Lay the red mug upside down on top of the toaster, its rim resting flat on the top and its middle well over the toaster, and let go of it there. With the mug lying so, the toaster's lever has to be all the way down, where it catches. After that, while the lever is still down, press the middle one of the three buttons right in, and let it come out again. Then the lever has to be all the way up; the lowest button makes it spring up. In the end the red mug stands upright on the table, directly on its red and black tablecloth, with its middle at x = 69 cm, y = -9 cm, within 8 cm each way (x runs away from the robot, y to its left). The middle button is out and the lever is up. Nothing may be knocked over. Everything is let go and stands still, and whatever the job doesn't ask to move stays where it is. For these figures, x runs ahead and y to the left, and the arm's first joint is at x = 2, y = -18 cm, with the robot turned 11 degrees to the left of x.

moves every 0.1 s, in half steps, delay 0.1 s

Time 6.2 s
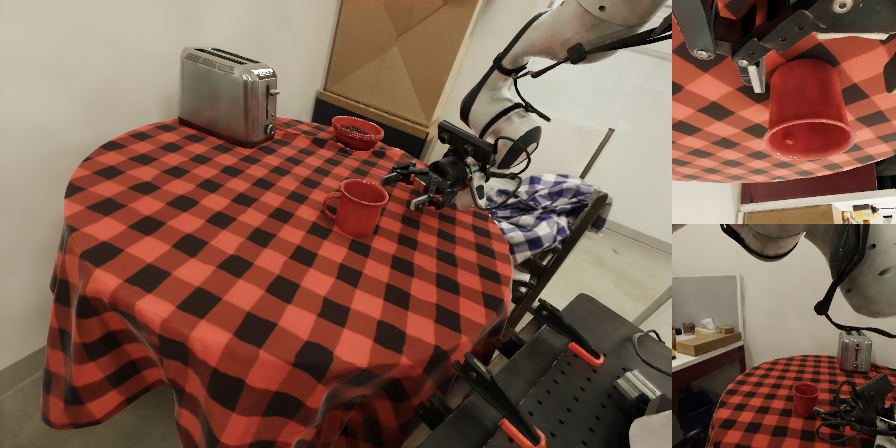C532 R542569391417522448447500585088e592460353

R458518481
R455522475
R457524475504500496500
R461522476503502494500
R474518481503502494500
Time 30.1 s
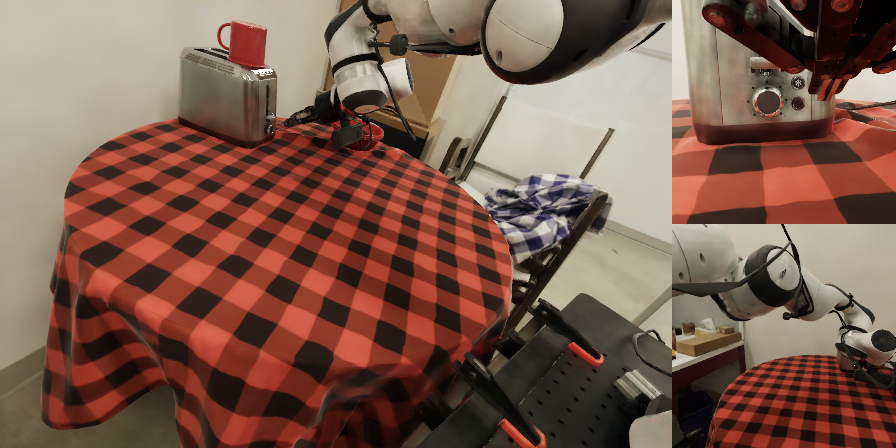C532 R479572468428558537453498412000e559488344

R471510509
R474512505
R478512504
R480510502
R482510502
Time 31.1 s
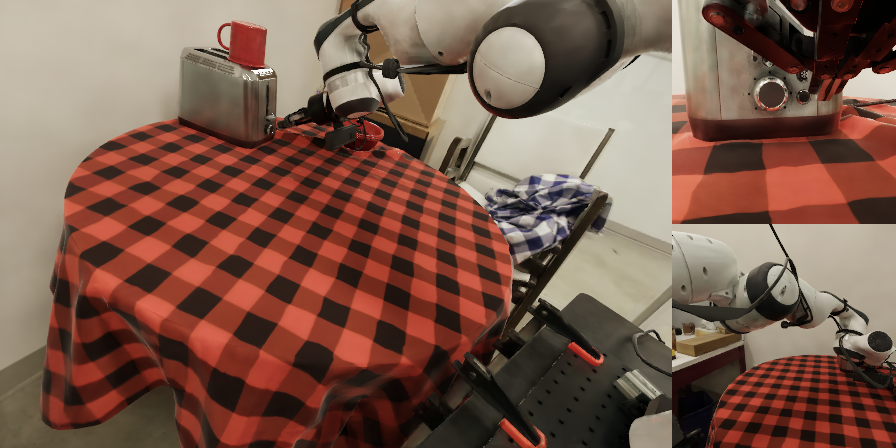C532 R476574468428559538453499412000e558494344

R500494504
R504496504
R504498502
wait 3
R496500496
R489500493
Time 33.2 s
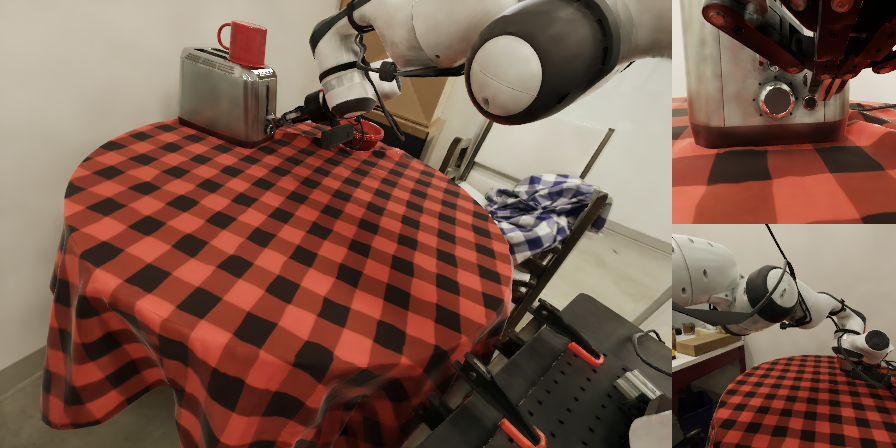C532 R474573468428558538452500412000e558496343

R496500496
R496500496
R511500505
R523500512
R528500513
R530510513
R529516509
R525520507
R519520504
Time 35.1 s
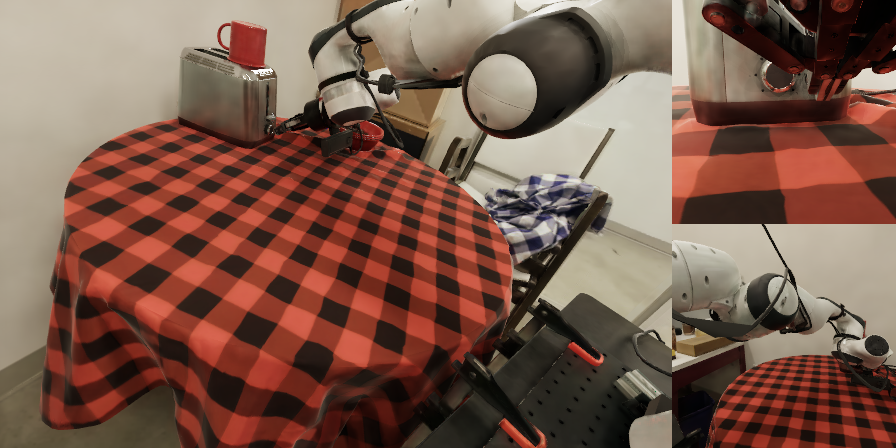C532 R474578468429559538453499412000e559499344

R513498509
R511498507
R504498504
hold
R496498496
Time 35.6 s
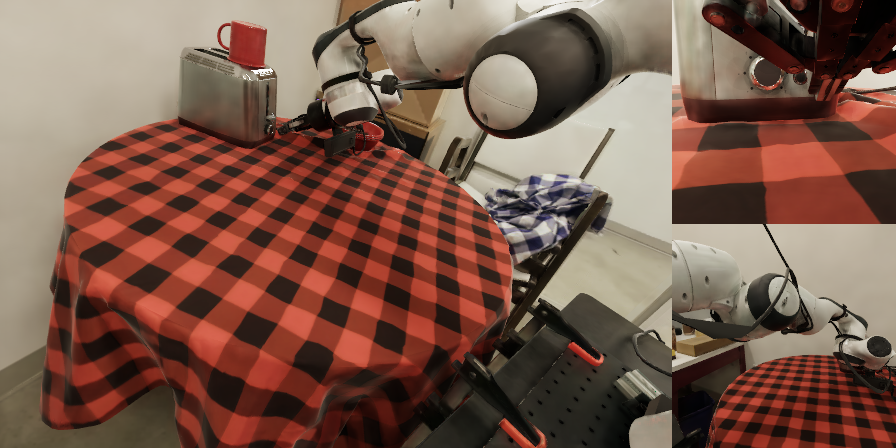C532 R477578469429559539452499412000e559499344

R496498496
R498498498
hold
hold
R496498496
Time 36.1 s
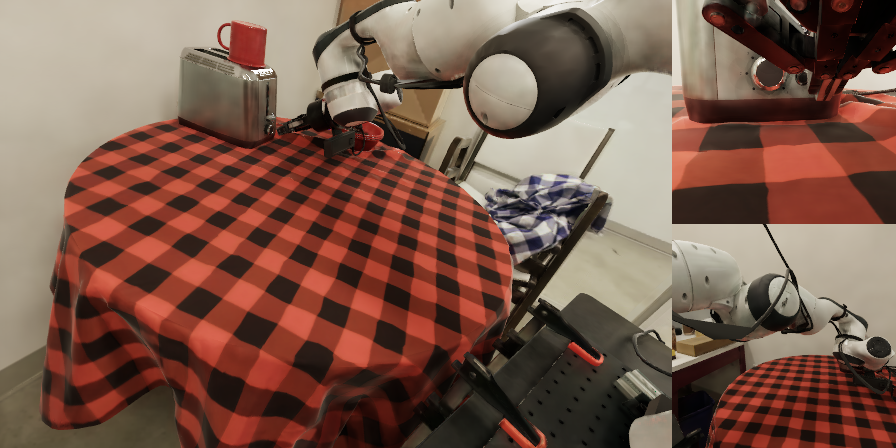C532 R476578469428558538453500412000e559499344

R489500495
R485500492
R485500492
R485504492
R487504491
R489506493
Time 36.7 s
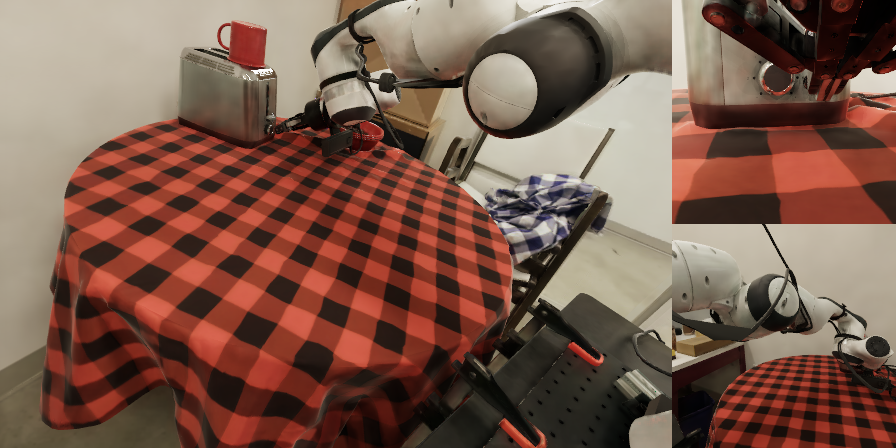C532 R474577468427558538453499412000e559499344

R489506493
R489506493
R489506493
R489506493
R491504495
R494504497
R494504497
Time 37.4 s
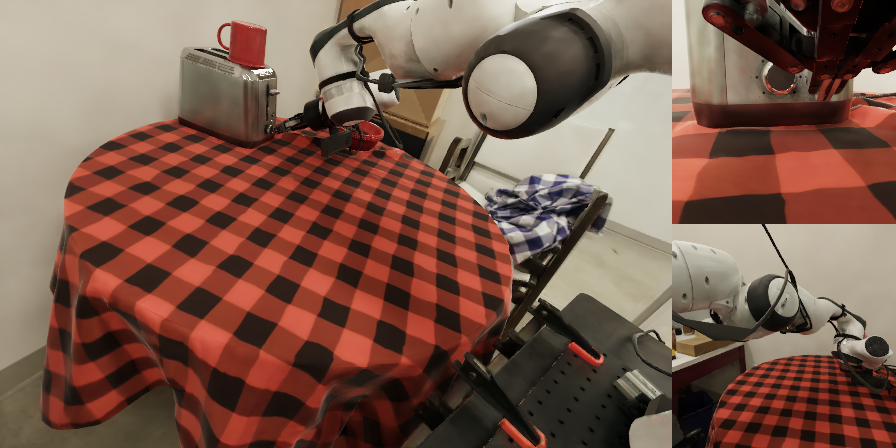C532 R474577468427558538453499412000e559499344

R494504497
R521492492
R549482485500500500500
R555480484
R551440474506494513540
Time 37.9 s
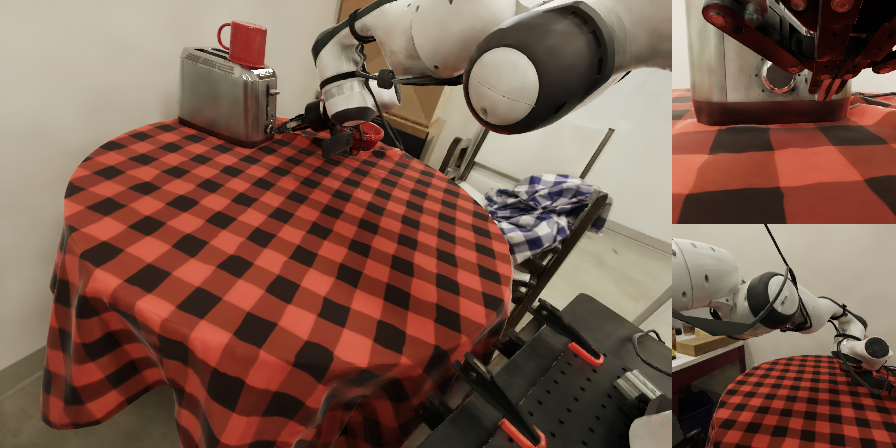C532 R476577468428557539453500412000e559495344

R540402461511486527540
R529372451516482538540
R526354445519480544540
R520350440519484548540
R513352436519488548540
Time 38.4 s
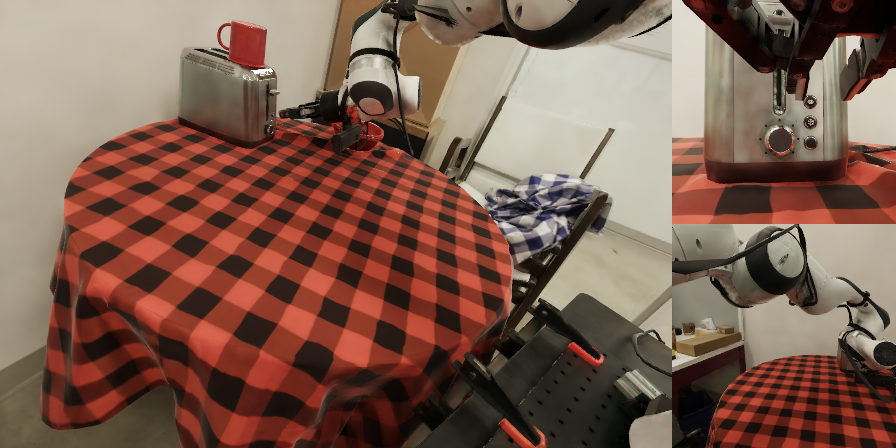C532 R478561465415538537460500409036e562479346

R505360437519492548540
R499366440521496548538
R485388453521504548529
R474406469521510548519
R470434483518514540510
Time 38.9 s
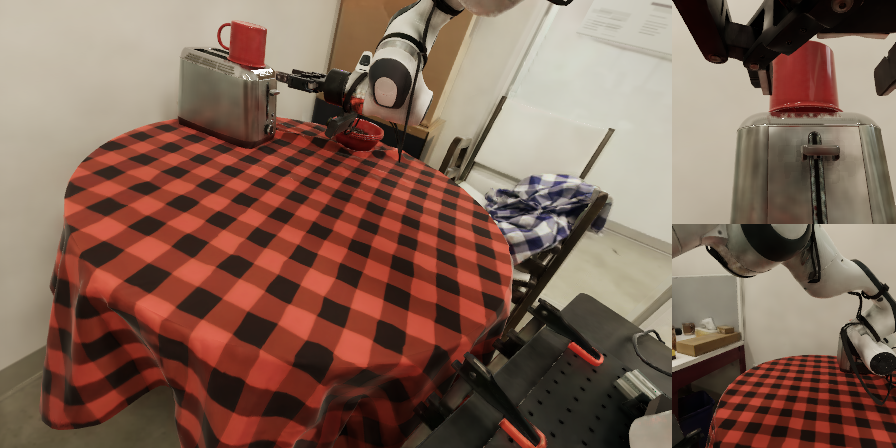C532 R472536459407500538462499407087e567466346

R471458495516516532500
R478474504513514525500
R485482512512512519500
R492488517509510513500
R494492521509508509500e486528500
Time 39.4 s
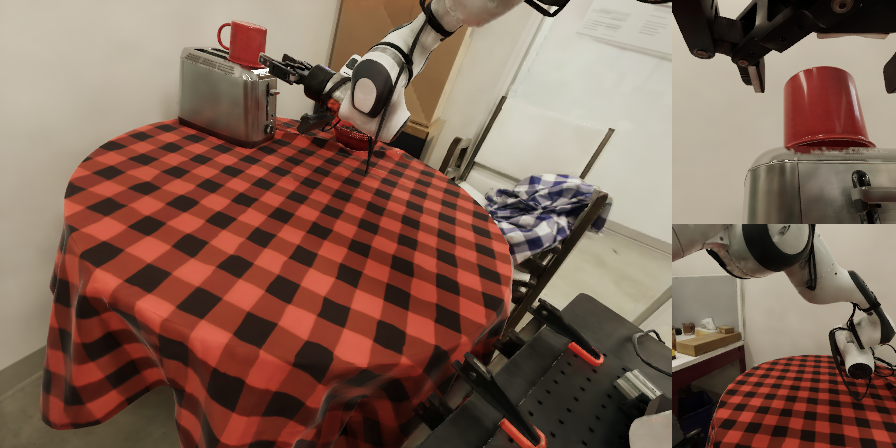C532 R465530458412483544456498410088e566469346

R496496521507508505500e486526498
R492498517506506503500
R489500513508506501500
R489502513508506501500
R495504513506504499500
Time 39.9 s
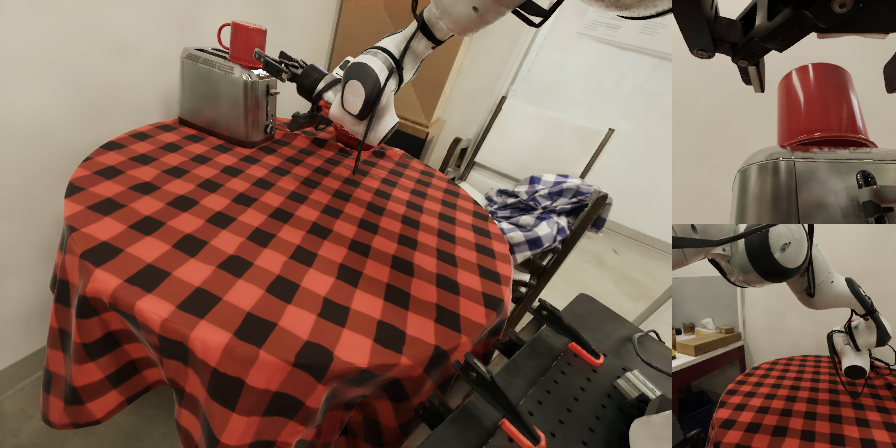C532 R462529460414478547452498412088e564473346

R499506510504504500500
R505504510
R507504507
R507502507
R507502505504502496500
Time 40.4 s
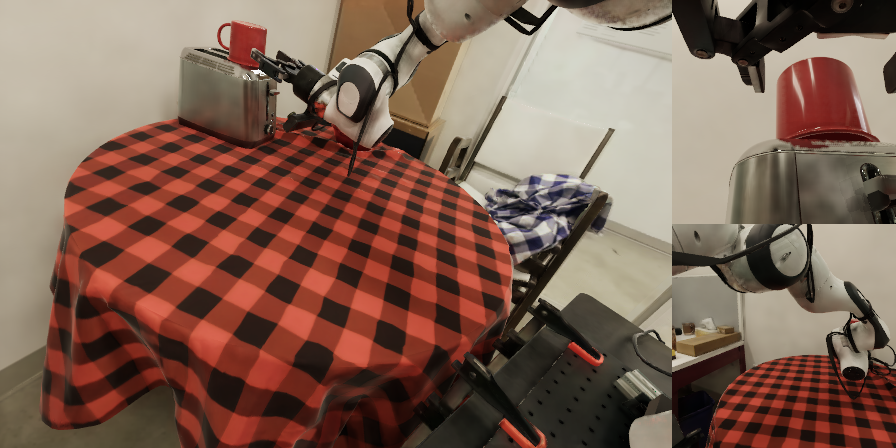C532 R461529461415477547452498412088e564475346

R507502505
R504504504
hold
hold
hold
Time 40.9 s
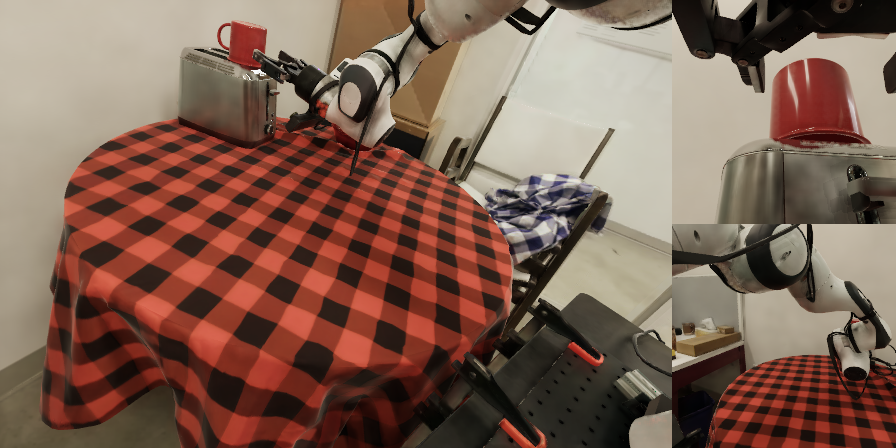C532 R462530461415477548451500413088e564475346

hold
hold
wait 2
R489500507
R477500513
R468500518
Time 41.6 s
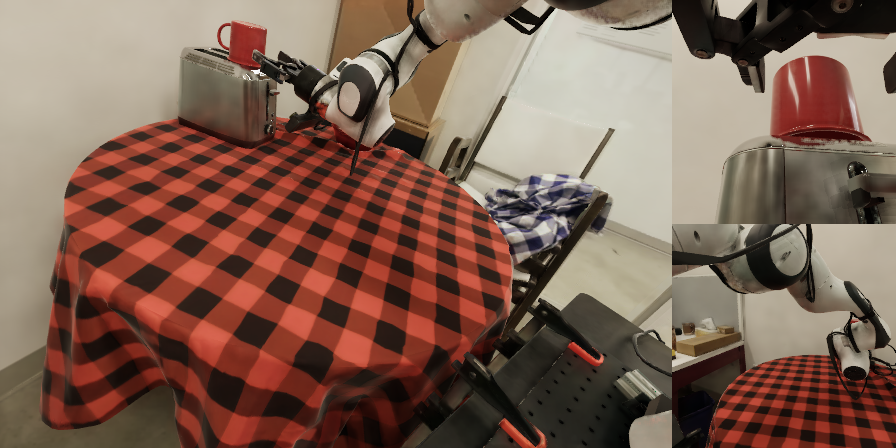C532 R461530462415478548451500413088e563476346

R462502518
R471502515
R475504515
R480504516
R485502514
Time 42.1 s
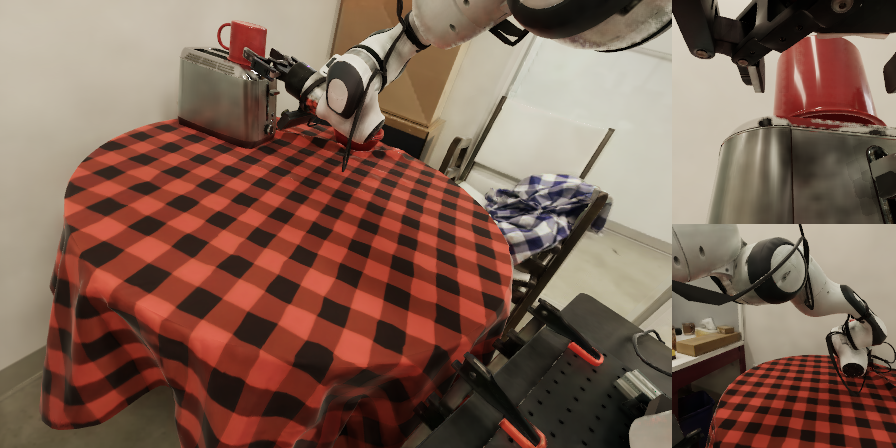C532 R456530464415479548450502413088e561482346

R485500514
R485500512
R485500512
R485500512
R483502512
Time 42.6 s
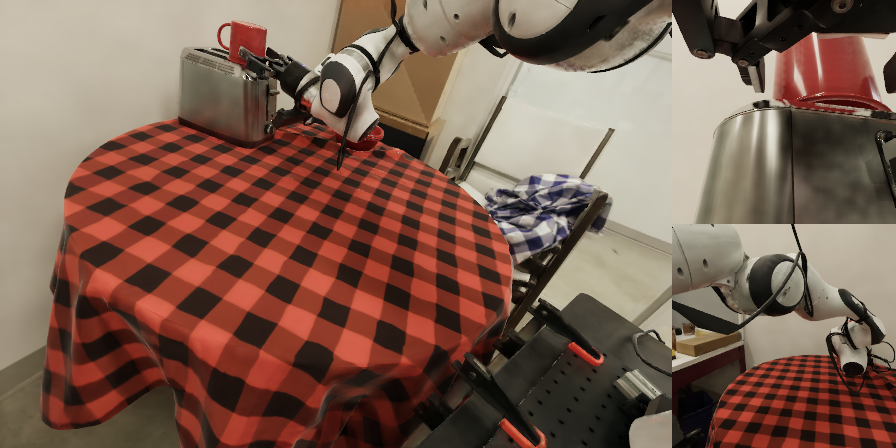C532 R453530465415478548450502413088e560488345

R485502512
R491502509
R495500507
R500500504
R500500504
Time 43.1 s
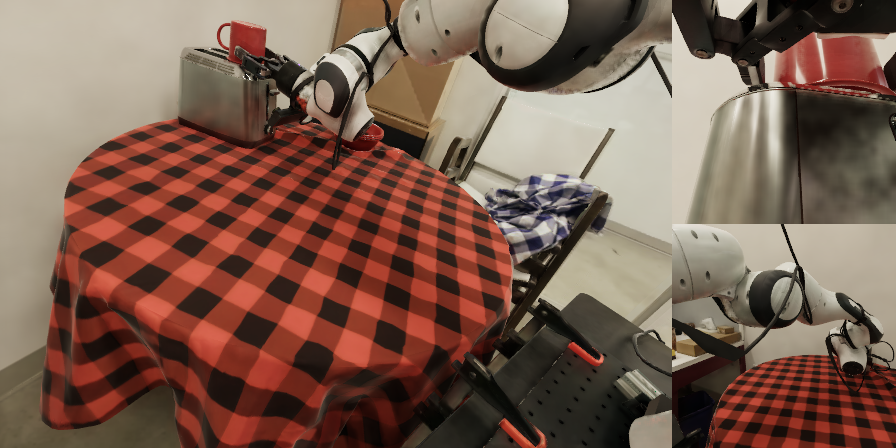C532 R451531466415478548450502413088e560493345

R502500504
R502500504
hold
hold
hold
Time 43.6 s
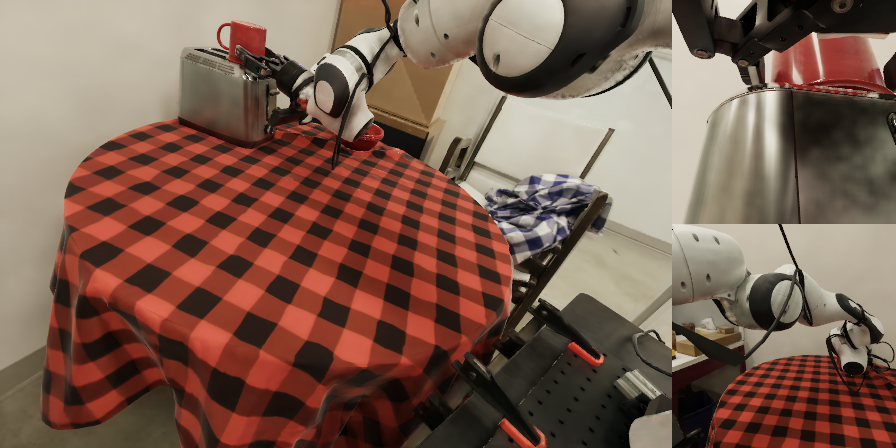C532 R452530467415478548451500413088e560494345

hold
hold
hold
hold
R500500500500500498460
R500500500500500500460
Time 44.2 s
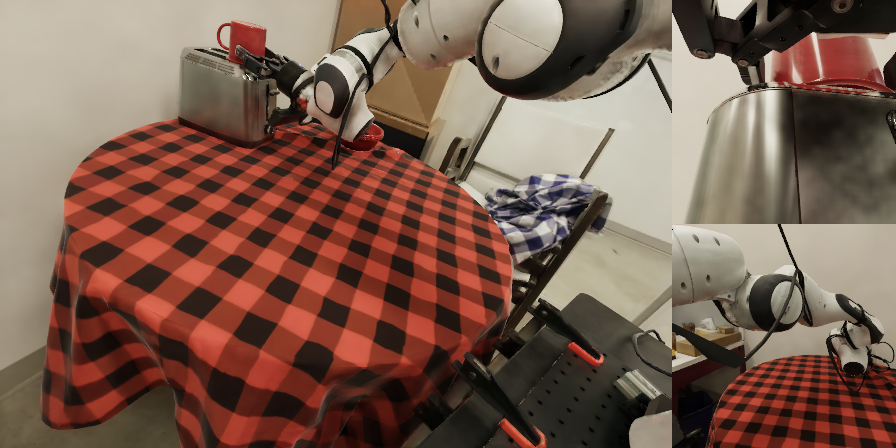C532 R452531467415478548451499413085e560494345

R500498500500500500460
R500498500500500500460
R500498500500500500460
R500498500500500500460
hold
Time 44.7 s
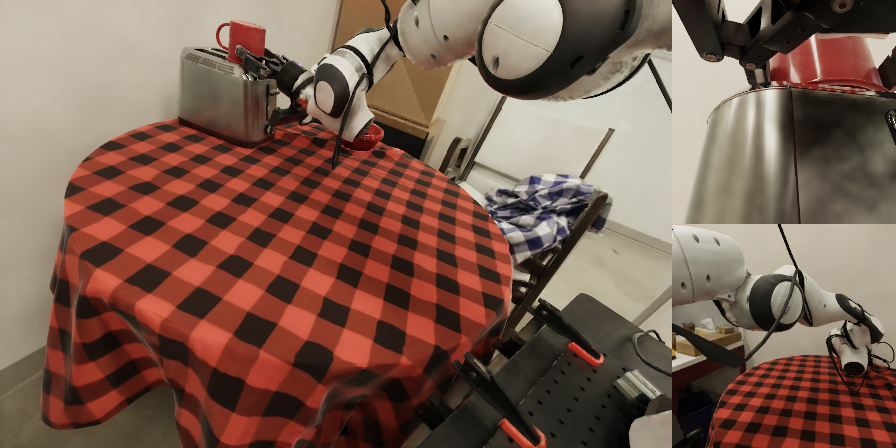C532 R452531467415478548451500413081e560493345

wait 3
R510474495
R521450490500498500490
R545446473496492498490
R570448458492488499490
R585458448488484499490
R586472442472486505490
R580480439461490512490
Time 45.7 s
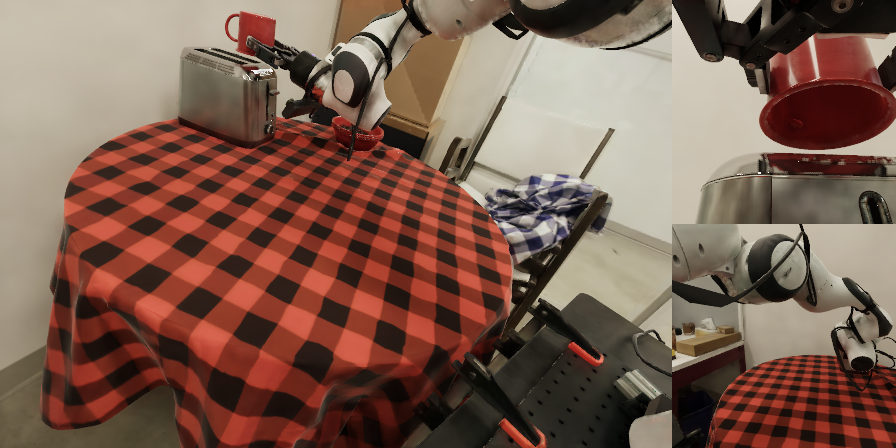C532 R460524465412481543457496410081e563477346

R566484438452492517490
R554486438448494522490
R546486439446496524490
R544484443446496524490
R546484445446498524490
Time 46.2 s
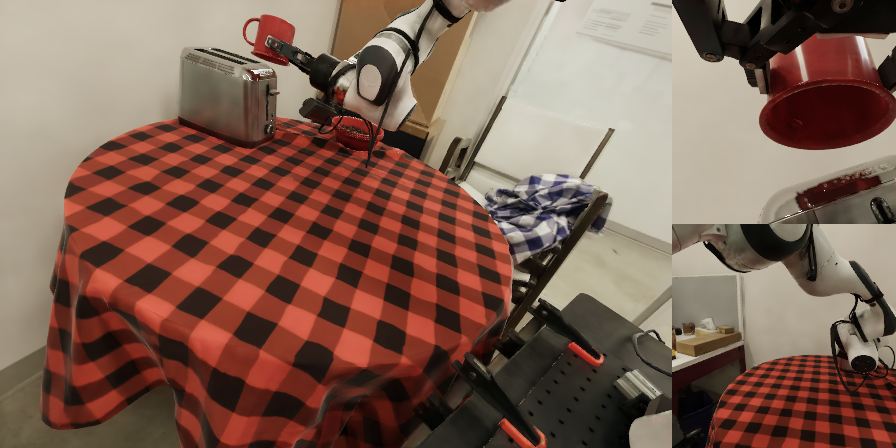C532 R469525459412487546462463415081e568462345

R549484448446498524490
R549486450446498522490
R549488450446498522490
R547490451446500520490
R547492449446500520490
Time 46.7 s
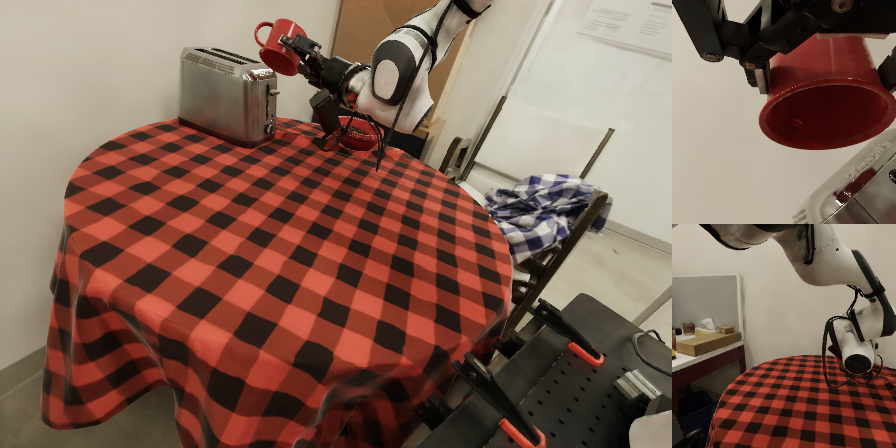C532 R476526453413491549470432433081e573453343

R545492449446500520490
R544494447446498520490
R545494449446498520490
R545496449446500518490
R545496449446500518490
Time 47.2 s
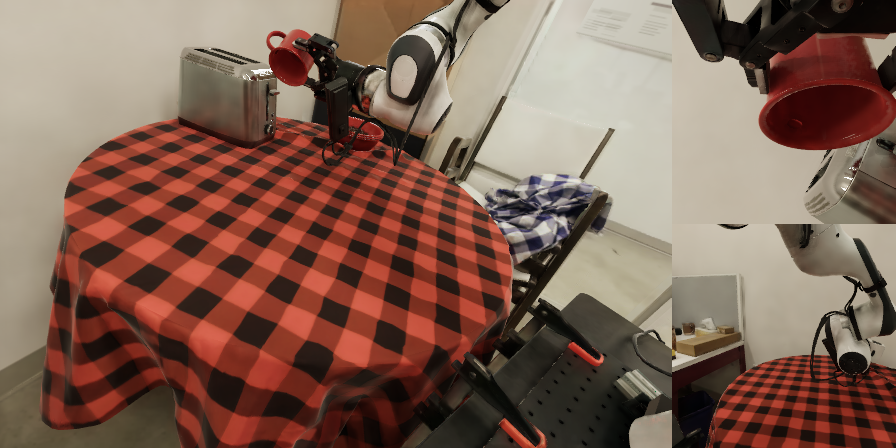C532 R483529447413498550479411460081e577446341

R542496447446500518490
R542496447446500520490
R542498447446500520490
R540500447444500520490
R540502447444500518490
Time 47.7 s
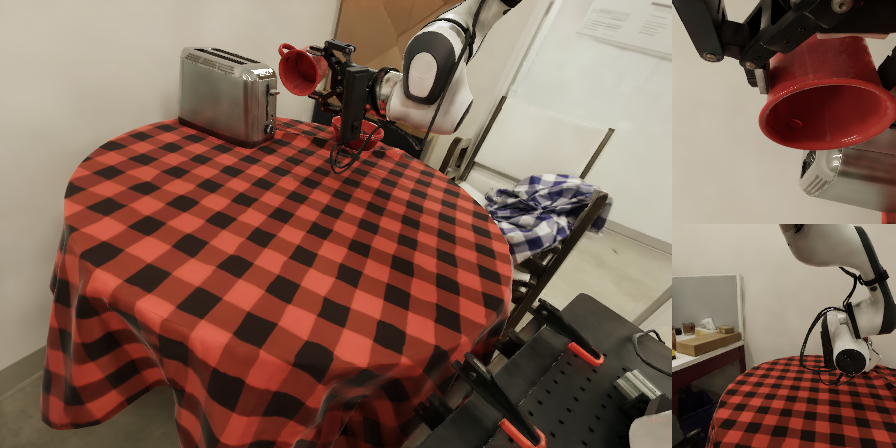C532 R490532441413506549490401494081e582441339

R539504447446500518490
R539504447446500518490
R537504448446500520490
R537506448444500520490
R535508450444500520490
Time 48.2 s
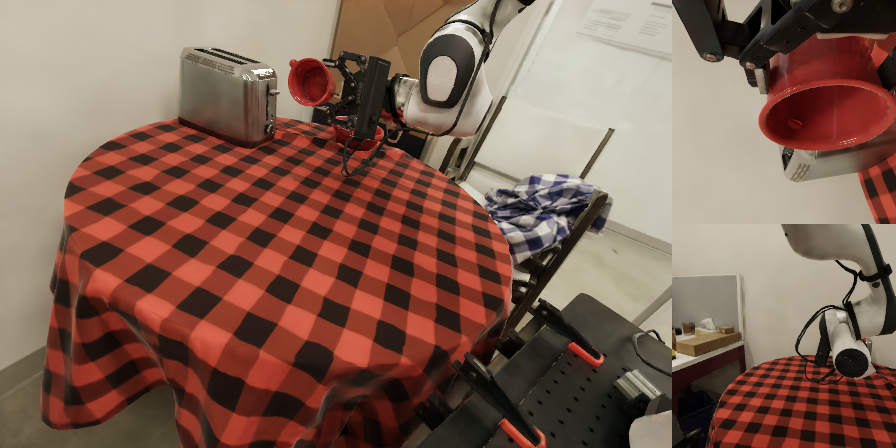C532 R496537435412513545500404528081e586438338

R533508450444500518490
R531510452446502518490
R529510453446502518490
R527512453444502518490
R527514453444502518490
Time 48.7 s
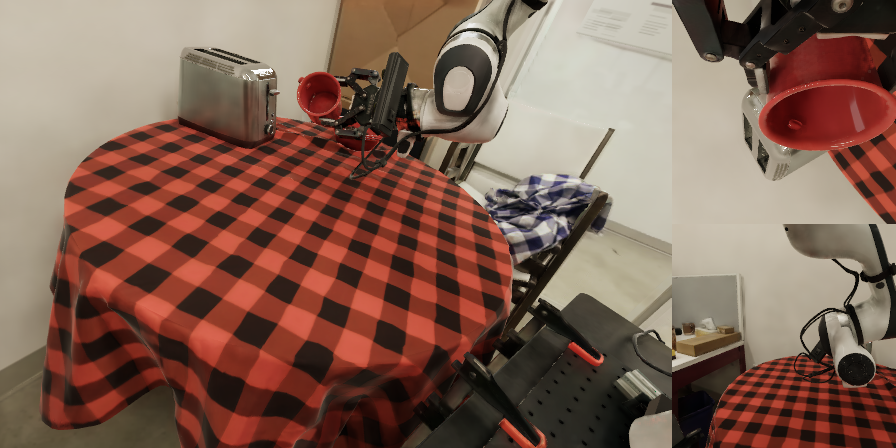C532 R501543428410519539509420559081e590436338

R525516457444502518490
R523518457444504520490
R520520462444504520490
R516524462444504520490
R512528466444504522490
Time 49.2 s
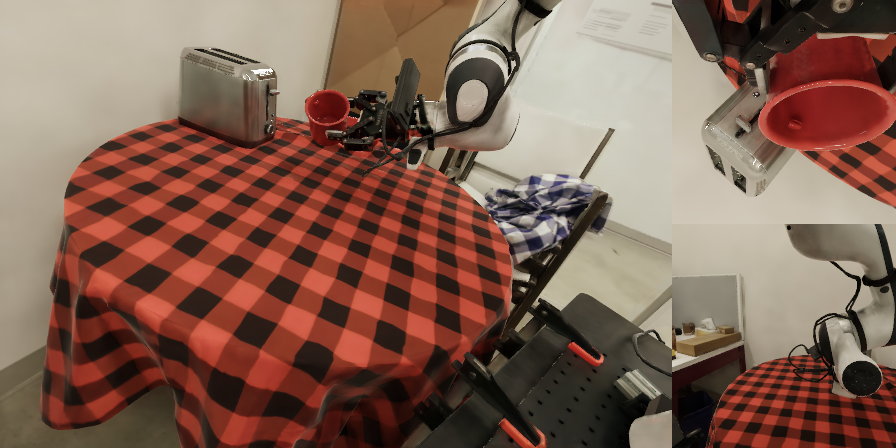C532 R506550423409525534516447583081e592437339

R511532469444504524490
R507536473444504524490
R504536477445506526490
R500542484445506526490
R495546489447506526490
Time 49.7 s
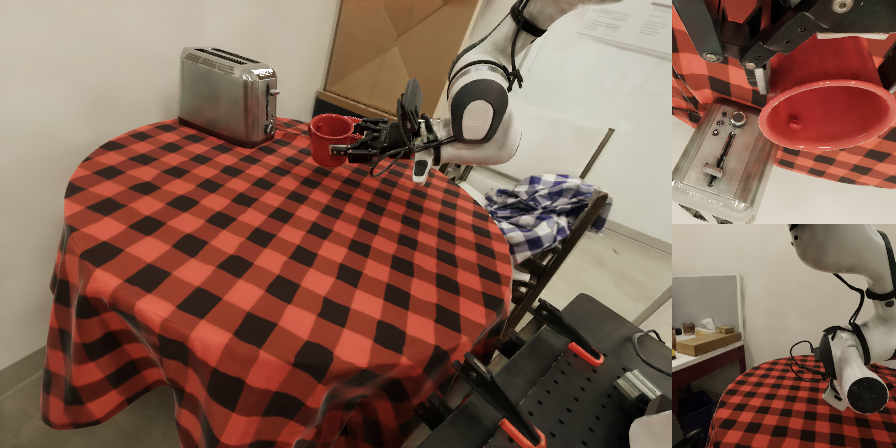C532 R510559418408527528523480595081e594441343

R491546495460504522490
R490542499474504519490
R488534503486502516490
R488516503491502513490
R489508505495502513490
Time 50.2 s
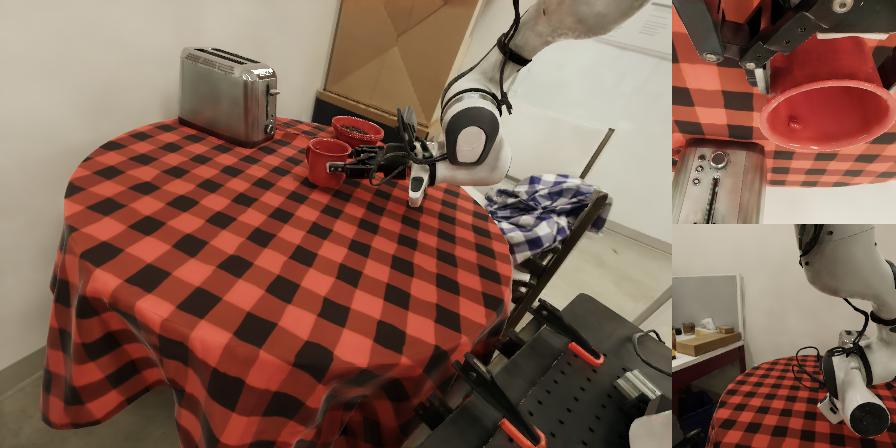C532 R510570417407527525525498597081e595448348

R489502505497502512490
R490496503499500512490
R490498503499500510490
R492500503499500510490
R492498503499500510490
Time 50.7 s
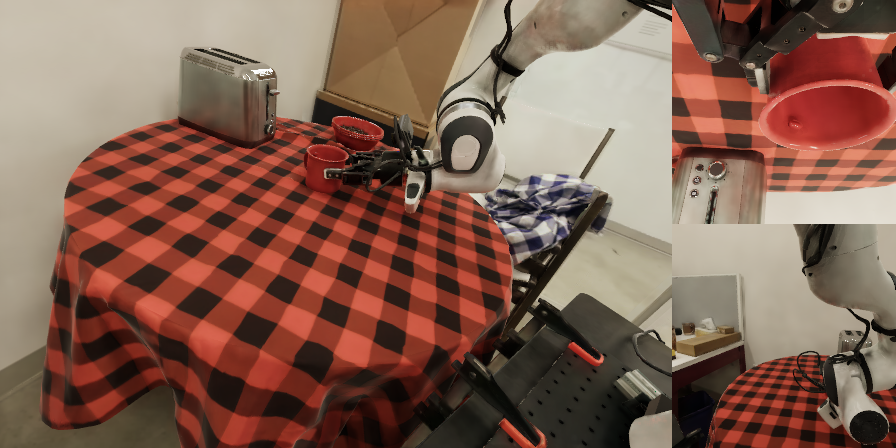C532 R509573417407527525525499597081e595451350

R492500501499500510490
R494504501499502510490
R496506498499502508490
R496506498499502508490
R496504496501502506490
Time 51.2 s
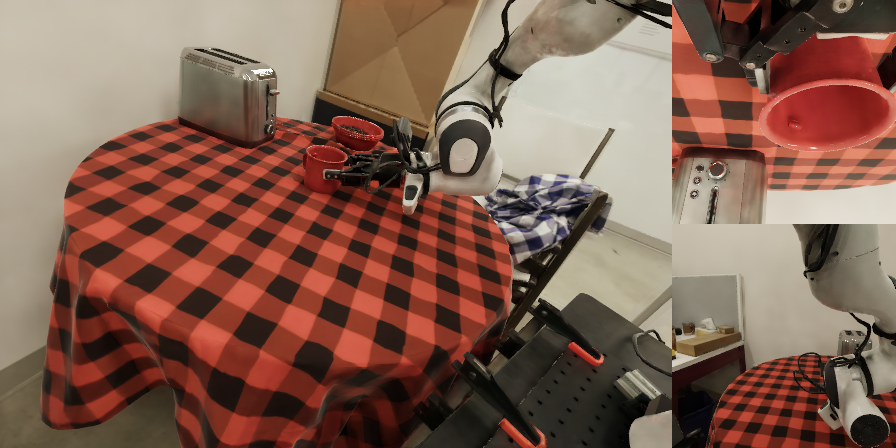C532 R509574418406525525525500597081e595453350

R496504496501500506490
R496504496501500506490
R496504496501500506490
R498504496
R498504496
R498504496
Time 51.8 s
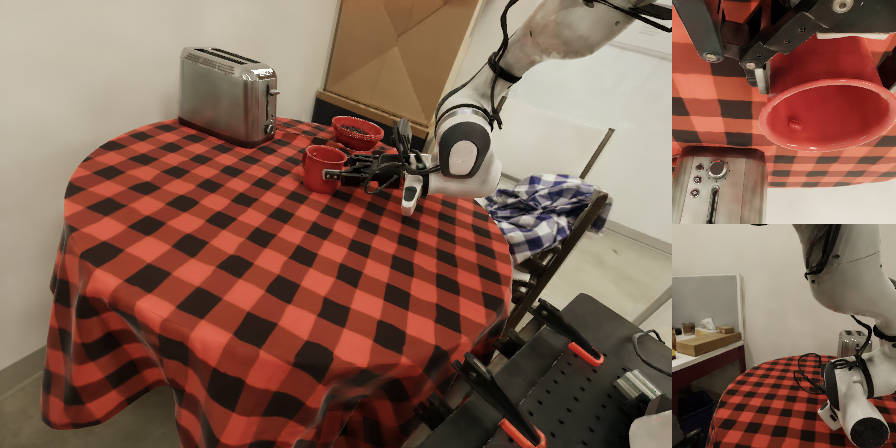C532 R509574418406524525525500597081e595454351

R498504496
R498502496
R498502496
R498502496
R498502496500500500514
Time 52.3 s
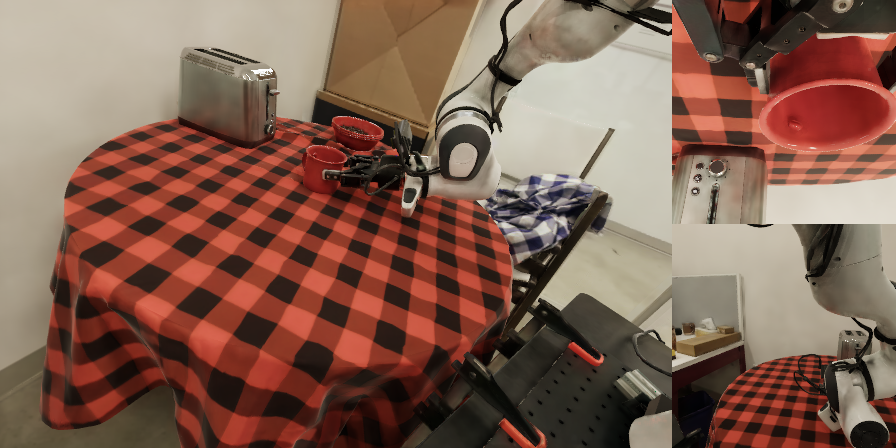C532 R509574418406523525525500597081e595454351

R500502498500502500507
R500502498500502500507
hold
R501492506
R501486510
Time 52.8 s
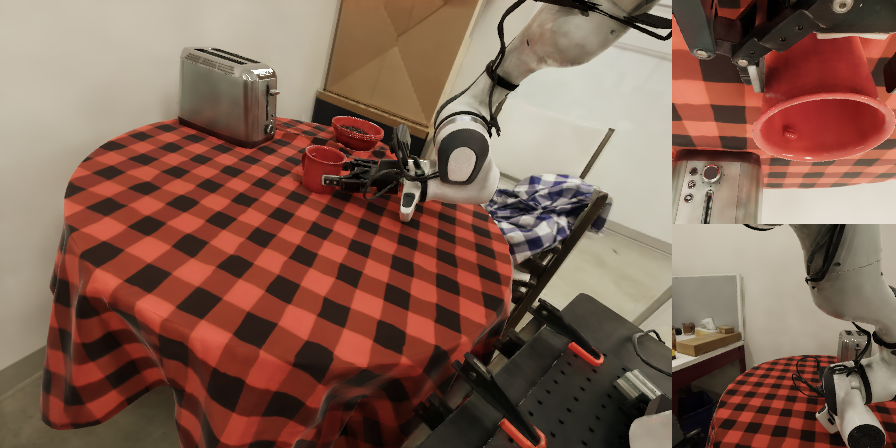C532 R508576416406523524525501597088e595455352

R501486510
R503488508
R502490504
R504492502
R502496498
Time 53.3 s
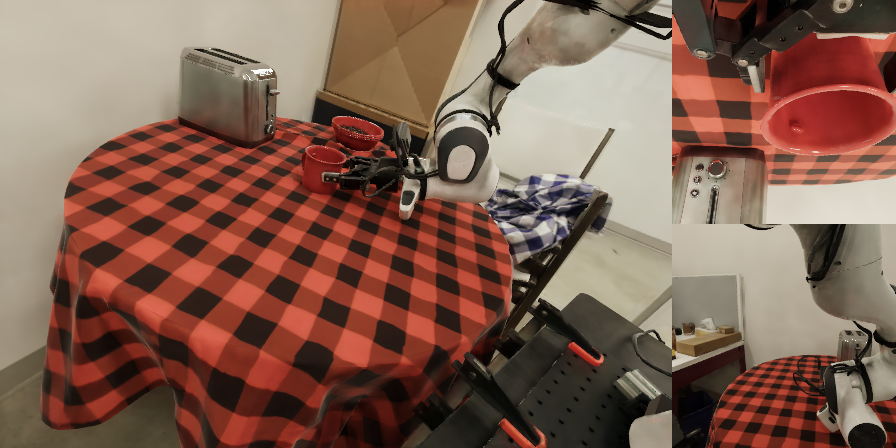C532 R508574418406522525526500597088e596455351

R519494492
R538492484
R562480477
R576470474
R573464470
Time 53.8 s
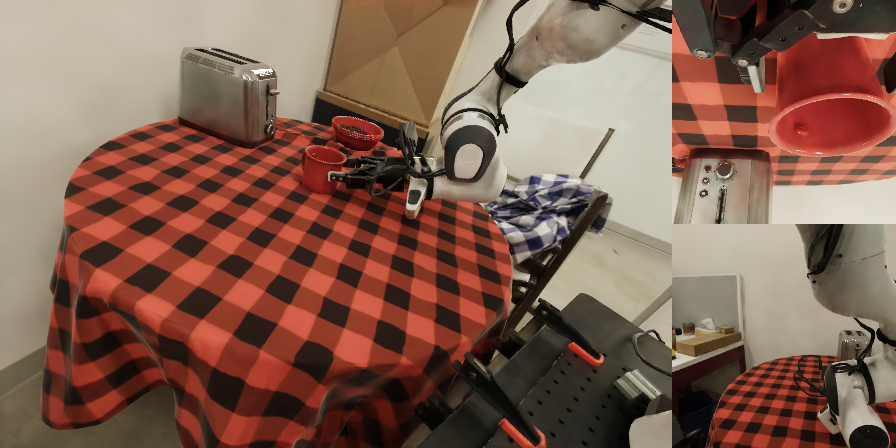C532 R514573418407523528528501596088e598452350

R565462469500494500500
R551464468500492500500
R539470468500492502500
R531474470498492502500
R525478473498494502500
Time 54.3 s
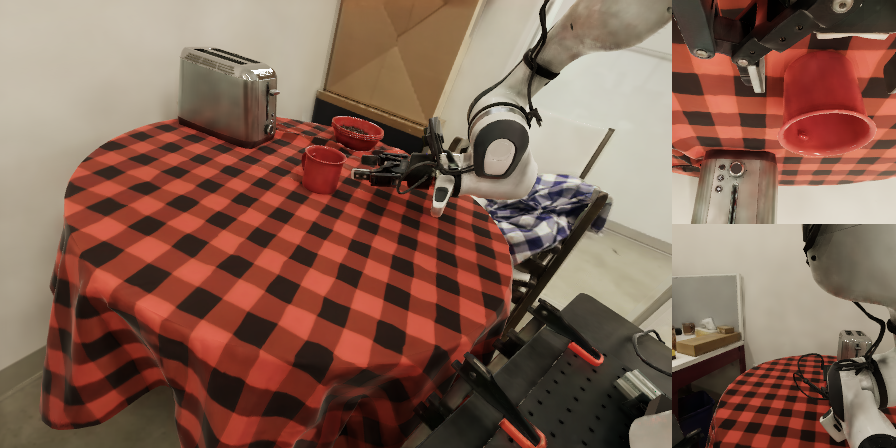C532 R524568415407524528528499596088e603446347

R524480477498494502500
R522482479498494504500
R522482479498494504500
R522482481498494504500
R518484482498494504500
